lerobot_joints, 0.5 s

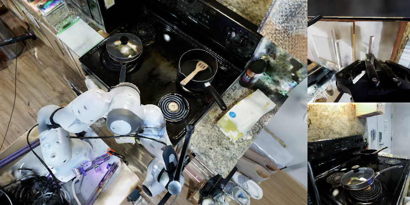R joints -27 53 -32 -124 134 104 -67, 410 -452 -85, 89 -15 -43, 43 0 90, 11. Camera 73 -473 1190, 31 28 -91, 68 -73 0
{"j1.pos": -27.5, "j2.pos": 52.8, "j3.pos": -32.1, "j4.pos": -124.1, "j5.pos": 134.2, "j6.pos": 103.7, "j7.pos": -67.1, "grip.pos": 12}

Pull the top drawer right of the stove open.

{"j1.pos": -25.5, "j2.pos": 49.9, "j3.pos": -39.0, "j4.pos": -130.2, "j5.pos": 126.4, "j6.pos": 107.1, "j7.pos": -67.0, "grip.pos": 1}
